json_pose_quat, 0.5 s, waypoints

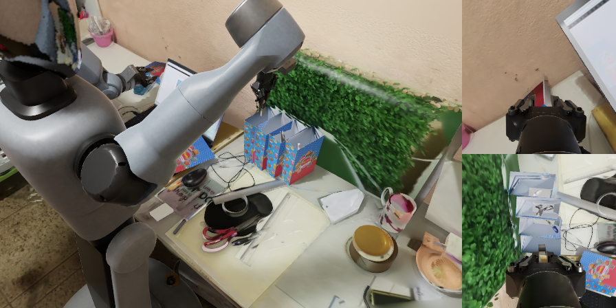R 586 -102 266, 21 14 -97, -97 12 -19, 17. L 614 520 109, 90 25 -35, -1 -80 -60, 34. Camera -171 -617 957, 53 46 -72, 65 -76 0
{"right": {"position": [0.586, -0.102, 0.266], "rotation": [0.124, -0.663, 0.738, -0.018], "gripper": 0.017}, "left": {"position": [0.614, 0.520, 0.109], "rotation": [0.266, -0.803, 0.175, -0.504], "gripper": 0.034}}

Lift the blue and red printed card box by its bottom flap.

{"right": {"rotation": [0.123, -0.663, 0.738, -0.018], "gripper": 0.000}, "left": {"position": [0.626, 0.527, 0.101], "rotation": [0.269, -0.803, 0.177, -0.502], "gripper": 0.035}}
